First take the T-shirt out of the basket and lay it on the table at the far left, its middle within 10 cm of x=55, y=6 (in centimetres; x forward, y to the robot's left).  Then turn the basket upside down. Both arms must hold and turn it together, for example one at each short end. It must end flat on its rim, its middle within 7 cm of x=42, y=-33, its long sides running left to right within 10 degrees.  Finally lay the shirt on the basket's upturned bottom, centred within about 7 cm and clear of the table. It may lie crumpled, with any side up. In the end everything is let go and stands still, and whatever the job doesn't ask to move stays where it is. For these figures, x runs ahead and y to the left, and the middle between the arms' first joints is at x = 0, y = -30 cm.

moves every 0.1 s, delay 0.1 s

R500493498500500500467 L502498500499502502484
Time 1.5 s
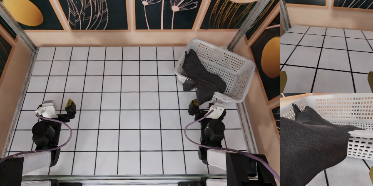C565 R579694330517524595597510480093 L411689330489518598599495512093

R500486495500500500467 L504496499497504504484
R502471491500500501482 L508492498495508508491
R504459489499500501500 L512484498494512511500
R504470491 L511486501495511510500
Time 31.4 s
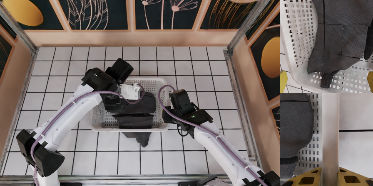C565 R533694316479590538597523500012 L480676330504595531500531405092

L517503477500496504500
L513506482500495505500
L512507485500496505500
L512506485500497505500
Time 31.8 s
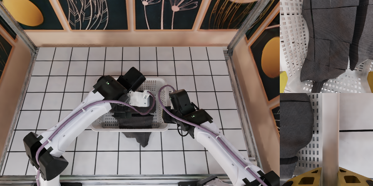C565 R533694316479590538597523500012 L488677323504595530500530405092

L510504486500497505500
L505502489501496505500
L502501491501496505500
L500501491501497505500
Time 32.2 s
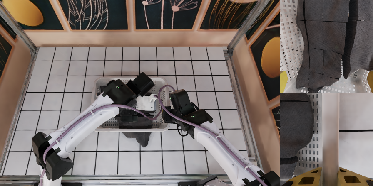C565 R533694316479590538597523500012 L494679320504595529500529404092

L500501492501497505500
L501502491501498505500
L501502491501498505500
L500502492501498505500
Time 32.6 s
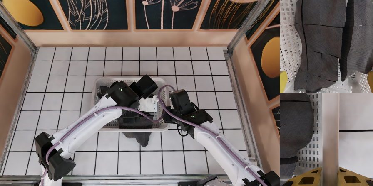C565 R533694316479590538597523500012 L496680319504596529501529404092

L497500494501498505500
L495499495501497505500
L494499496501497505500
L493499496501498505500
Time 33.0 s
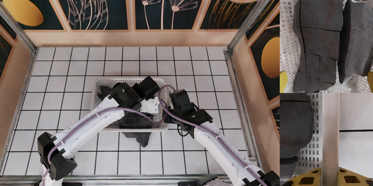C565 R533694316479590538597523500012 L497680318504596529501529404092

L493500495501498505500
L494500495501499504500
L496500497501499503500
L496500498
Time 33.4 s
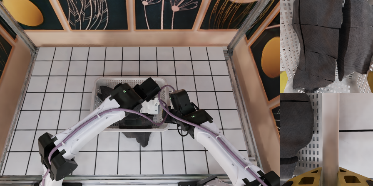C565 R533694316479590538597523500012 L497680318501595530501530405092

L497500499
L498500499
hold
hold
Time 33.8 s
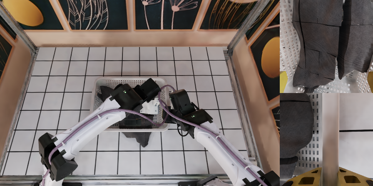C565 R533694316479590538597523500012 L496680318499595531501531405092

hold
hold
hold
hold
L500498500
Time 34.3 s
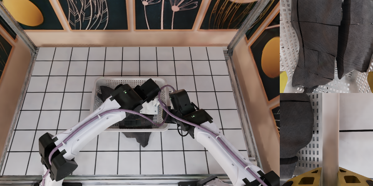C565 R533694316479590538597523500012 L496681317498595530501530405092

hold
L501506502
L501514505
L502526510501501498500
L505532516502502497500
L509522517503502495500
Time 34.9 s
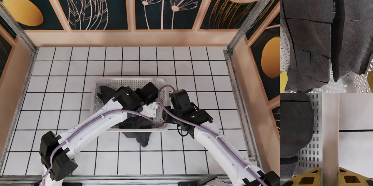C565 R533694316479590538597523500012 L494688316494596527500527404092

L510519520504502494500
L509521521504502494500
L507523517502502496500
L506522516502501497500
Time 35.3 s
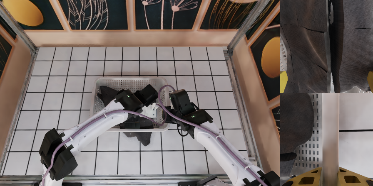C565 R533694316479590538597523500012 L495694318496596529499529404092

L506522517501501497500
L505525516
L504527515
L503528514
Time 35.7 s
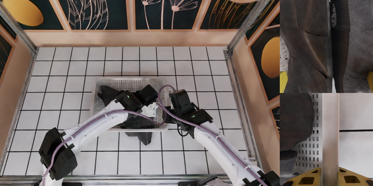C565 R533694316479590538597523500012 L495696320498595531500531405092

L502530513
L502532512
L501533512
L500533512497501500500
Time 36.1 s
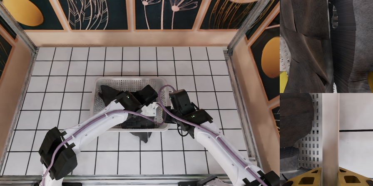C565 R533694316479590538597523500012 L496697321499594533500533406092

L500532510497501500500
L499530508496501501500
L499528507496501501500
L498527507496500501500
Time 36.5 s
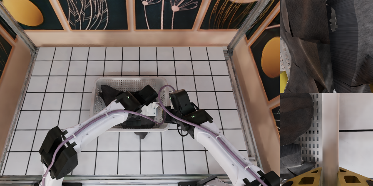C565 R533694316479590538597523500012 L496699323500594534500534406092

L498526507496500501500
L498526506496500501500
L498524504496500501500
L497521502495501502500
